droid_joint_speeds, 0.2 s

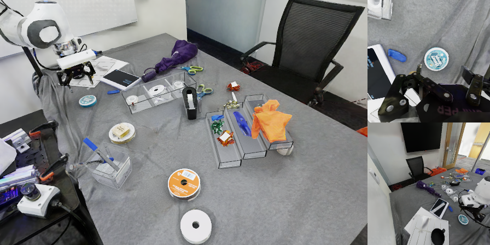R joints 25 8 4 -152 -2 160 -65, 363 206 89, -1 -1 -100, -100 -7 1, 88. Camera 284 -741 613, 39 62 -68, 82 -58 -5

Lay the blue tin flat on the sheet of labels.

[0.00, 0.00, 0.00, 0.00, 0.01, 0.00, 0.00, 0.00]
